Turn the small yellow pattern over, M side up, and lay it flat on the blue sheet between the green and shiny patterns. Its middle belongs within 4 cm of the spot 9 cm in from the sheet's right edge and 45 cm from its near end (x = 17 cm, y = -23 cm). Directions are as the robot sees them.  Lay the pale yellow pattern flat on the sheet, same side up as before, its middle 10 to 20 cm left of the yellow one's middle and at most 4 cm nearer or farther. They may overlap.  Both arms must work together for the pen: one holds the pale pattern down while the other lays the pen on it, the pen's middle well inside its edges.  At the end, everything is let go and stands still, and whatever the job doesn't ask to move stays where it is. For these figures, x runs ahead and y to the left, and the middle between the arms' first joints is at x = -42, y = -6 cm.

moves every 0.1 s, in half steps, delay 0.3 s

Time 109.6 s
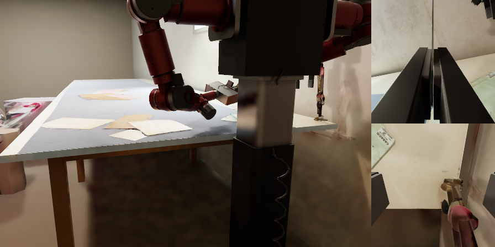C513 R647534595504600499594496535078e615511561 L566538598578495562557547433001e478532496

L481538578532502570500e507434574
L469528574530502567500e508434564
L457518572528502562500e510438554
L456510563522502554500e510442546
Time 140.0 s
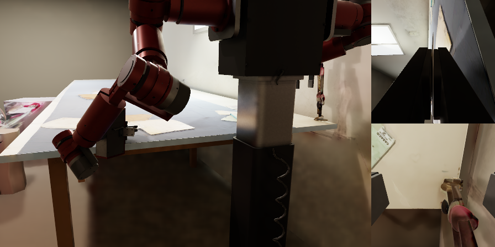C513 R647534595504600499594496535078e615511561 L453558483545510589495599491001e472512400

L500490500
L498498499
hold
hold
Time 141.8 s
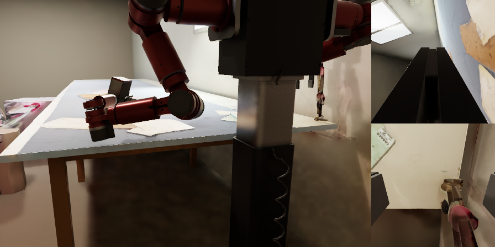C513 R647534595504600499594496535078e615511561 L441533527513503599469595502000e497532445

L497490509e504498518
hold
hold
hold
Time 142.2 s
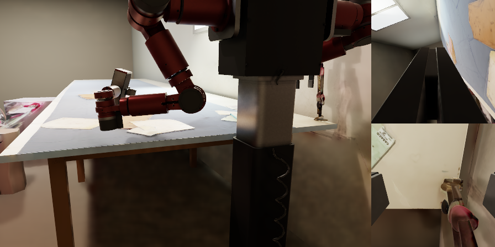C513 R647534595504600499594496535078e615511561 L438528533503501600469595500000e502532459

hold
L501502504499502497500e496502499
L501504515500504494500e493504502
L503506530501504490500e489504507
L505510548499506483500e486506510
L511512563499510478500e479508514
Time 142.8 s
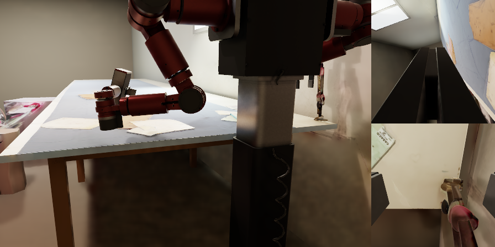C513 R647534595504600499594496535078e615511561 L438529535505501600472596500000e501532460

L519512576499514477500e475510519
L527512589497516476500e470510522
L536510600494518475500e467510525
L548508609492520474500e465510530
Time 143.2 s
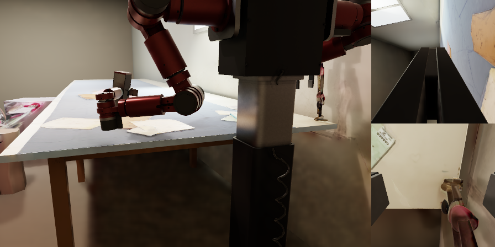C513 R647534595504600499594496535078e615511561 L440531546510501599485599501000e498533462

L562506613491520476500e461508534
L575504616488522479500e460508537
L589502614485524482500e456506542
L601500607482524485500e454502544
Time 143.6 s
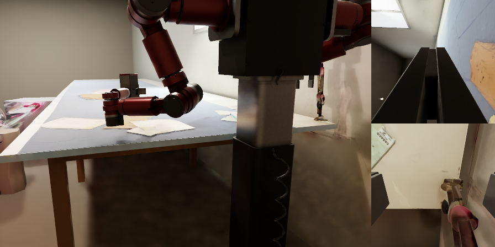C513 R647534595504600499594496535078e615511561 L449534568524503597506600495000e490536468

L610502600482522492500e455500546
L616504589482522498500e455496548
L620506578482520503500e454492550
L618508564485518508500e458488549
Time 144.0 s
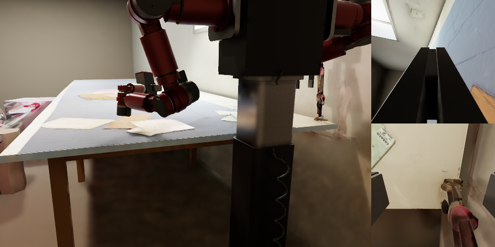C513 R647534595504600499594496535078e615511561 L469536593541512591518596480000e481536477

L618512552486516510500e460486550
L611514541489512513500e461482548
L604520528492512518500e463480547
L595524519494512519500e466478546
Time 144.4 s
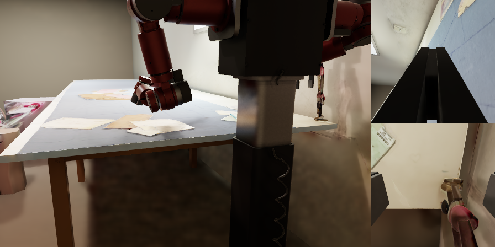C513 R647534595504600499594496535078e615511561 L498538610553526581511592463000e471534489

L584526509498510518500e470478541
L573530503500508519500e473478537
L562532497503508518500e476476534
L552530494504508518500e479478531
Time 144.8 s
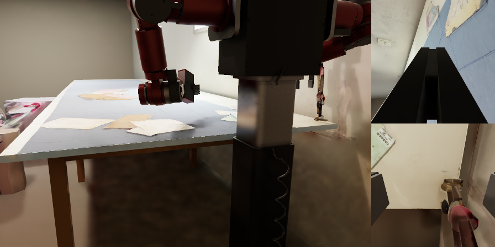C513 R647534595504600499594496535078e615511561 L519544615554537575496591459000e464530498

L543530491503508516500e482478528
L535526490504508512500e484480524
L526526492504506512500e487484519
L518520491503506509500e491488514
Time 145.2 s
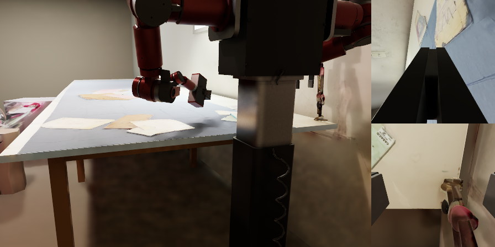C513 R647534595504600499594496535078e615511561 L530550614554542573484590461000e460526504

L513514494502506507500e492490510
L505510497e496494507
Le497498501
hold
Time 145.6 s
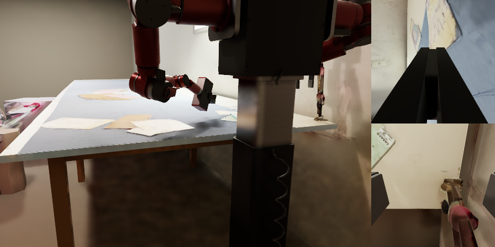C513 R647534595504600499594496535078e615511561 L536555612554544572474590464000e457523508

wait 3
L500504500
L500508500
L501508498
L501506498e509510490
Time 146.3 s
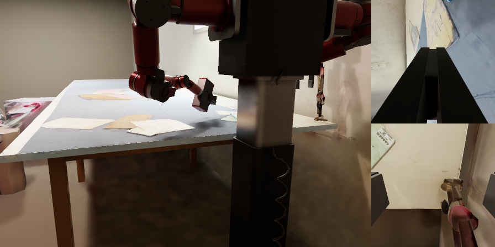C513 R647534595504600499594496535078e615511561 L536555612554544572474590464000e457522509

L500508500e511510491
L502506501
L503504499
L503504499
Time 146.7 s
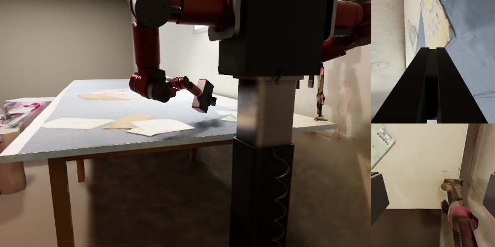C513 R647534595504600499594496535078e615511561 L536557612554544572474590465000e458523508

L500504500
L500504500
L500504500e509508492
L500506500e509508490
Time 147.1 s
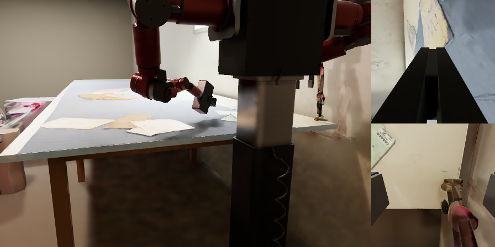C513 R647534595504600499594496535078e615511561 L536558612554544572474590464000e459523507

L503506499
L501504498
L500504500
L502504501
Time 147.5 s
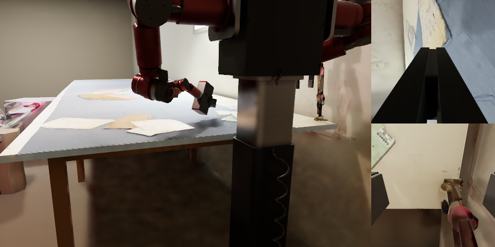C513 R647534595504600499594496535078e615511561 L536559612554544572474590464000e460524507

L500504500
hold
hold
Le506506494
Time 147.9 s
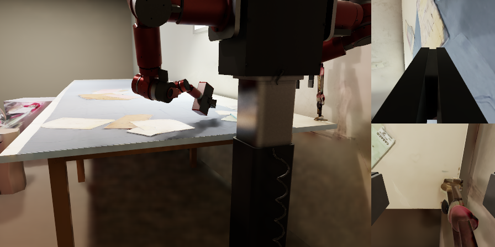C513 R647534595504600499594496535078e615511561 L536560612554544572474590464000e460524507

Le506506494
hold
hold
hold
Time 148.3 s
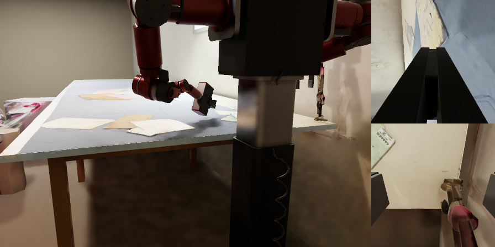C513 R647534595504600499594496535078e615511561 L536560612554544572473590465000e460525506

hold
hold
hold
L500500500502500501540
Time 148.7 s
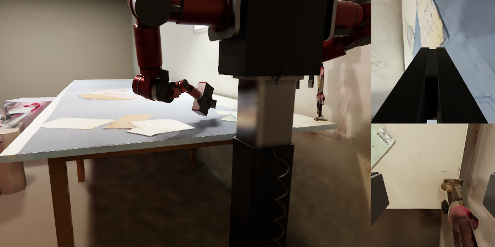C513 R647534595504600499594496535078e615511561 L536560612554544572474590464000e460525506

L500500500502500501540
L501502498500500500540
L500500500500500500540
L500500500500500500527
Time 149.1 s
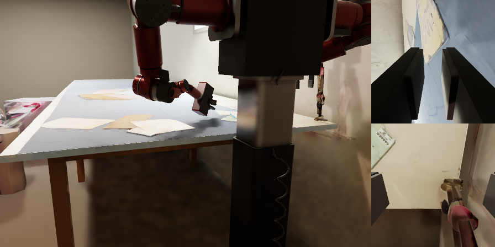C513 R647534595504600499594496535078e615511561 L536560612554544572474590465025e461525506

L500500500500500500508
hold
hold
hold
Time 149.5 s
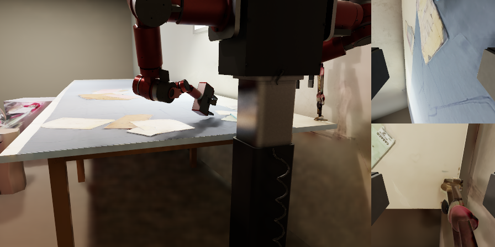C513 R647534595504600499594496535078e615511561 L536560612554544572474590465078e461525506

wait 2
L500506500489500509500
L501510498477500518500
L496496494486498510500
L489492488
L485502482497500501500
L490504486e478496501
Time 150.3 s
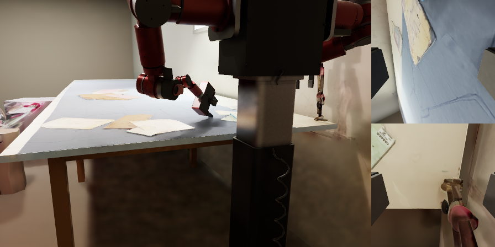C513 R647534595504600499594496535078e615511561 L536561611549556567467583455078e463524508

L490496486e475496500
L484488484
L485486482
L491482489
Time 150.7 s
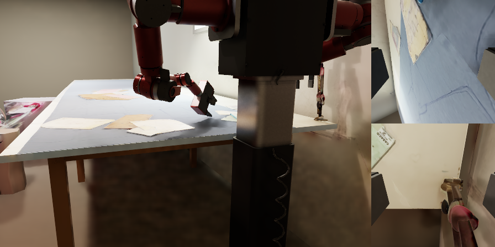C513 R647534595504600499594496535078e615511561 L534561608549557566467582454078e461524507

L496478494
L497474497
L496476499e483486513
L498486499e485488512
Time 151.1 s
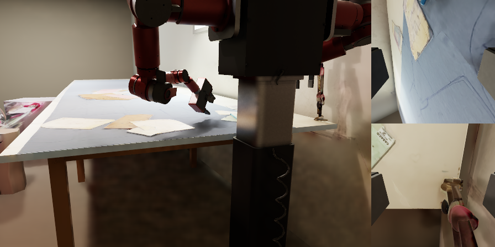C513 R647534595504600499594496535078e615511561 L531557605549557566466582454078e457524506

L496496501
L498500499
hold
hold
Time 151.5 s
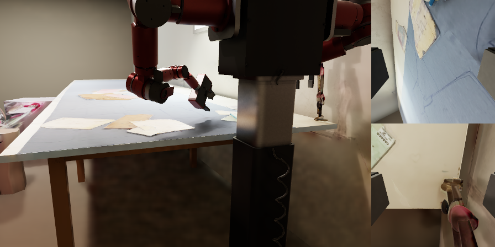C513 R647534595504600499594496535078e615511561 L531554605549557566466582454078e455523507

L497500501e501498503
L492496504498498499500e503502499
L484492505496498499500e504506493
L475486506497496495500e506510489
L463484509496494492500e508512484
L456484506496494492500e511514480
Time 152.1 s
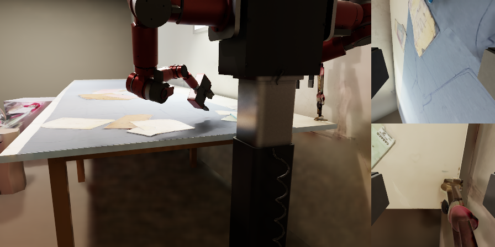C513 R647534595504600499594496535078e615511561 L529553605549557566467582453078e455524506

L448482506496492492500e514518477
L438486503495492490500e517518474
L432486496496492488500e518520470
L423490489497492489500e519520468
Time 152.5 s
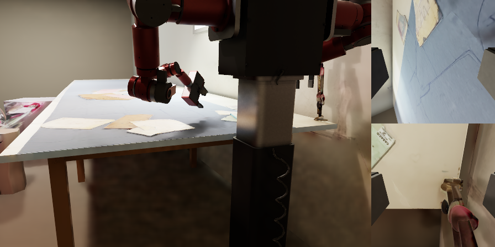C513 R647534595504600499594496535078e615511561 L519549607548557566473582449078e457527501

L417492483497494489500e522520465
L411498475497492489500e526518465
L408500467501492490500e528518461
L406506454503492491500e530518459
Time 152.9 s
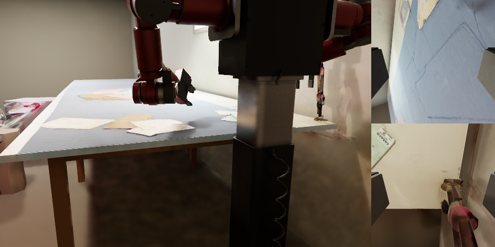C513 R647534595504600499594496535078e615511561 L502547604550555567482582446078e461531494

L406508446503490491500e533516458
L408512434504492493500e533514458
L411514426506492496500e535510459
L416516417507490498500e537508459
